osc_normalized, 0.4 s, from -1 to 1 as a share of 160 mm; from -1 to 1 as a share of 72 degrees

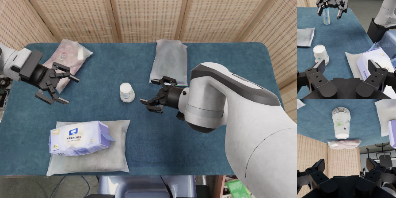R 505 6 209, 38 81 -45, -90 44 2, 85. L 481 282 240, -21 -79 -57, -98 20 9, 85. Camera 230 3 851, 35 0 -94, 3 -100 1

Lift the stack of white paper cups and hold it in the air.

[0.091, 0.266, -0.304, 0.011, -0.008, -0.005, -0.99, -0.004, 0.096, -0.006, -0.005, -0.013, -0.010, -0.99]
